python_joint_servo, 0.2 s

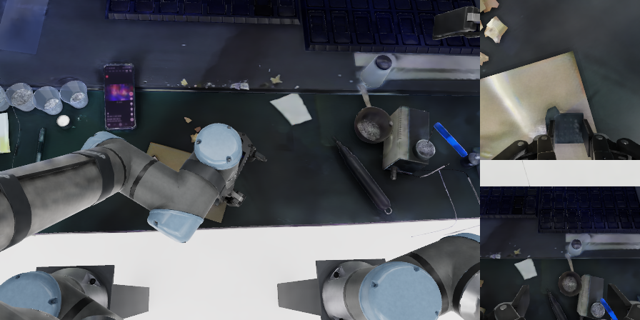R joints -72 -54 -112 -77 81 16, 377 -364 436, 49 -1 -87, 0 -100 1, 88. L joints -122 -95 -140 -36 90 2, 237 2 16, -1 0 -100, -56 -83 0, 34. Camera 19 16 872, 33 -8 -94, -3 -100 8
right.servo_j([-1.253, -0.934, -1.948, -1.346, 1.413, 0.273])
right.gripper.move(0.088)
left.servo_j([-2.127, -1.654, -2.444, -0.620, 1.572, 0.031])
left.gripper.move(0.034)

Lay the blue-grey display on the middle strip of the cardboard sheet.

left.servo_j([-2.127, -1.615, -2.430, -0.672, 1.572, 0.031])
left.gripper.move(0.000)
